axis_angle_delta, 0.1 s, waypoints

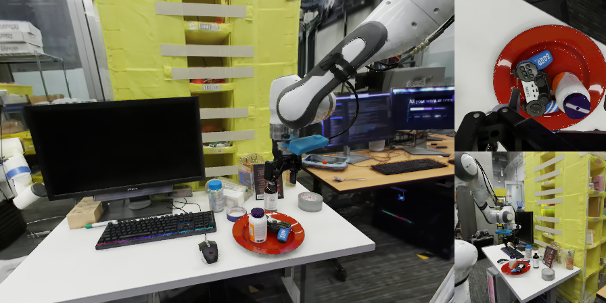R 468 94 209, 0 -1 -100, -1 100 -1, 88. Camera 17 614 521, 80 -54 -26, -58 -82 -6

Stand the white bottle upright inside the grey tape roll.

position: 6.4 5.0 -6.2; rotation: -0.19 0.67 -0.71 1.3
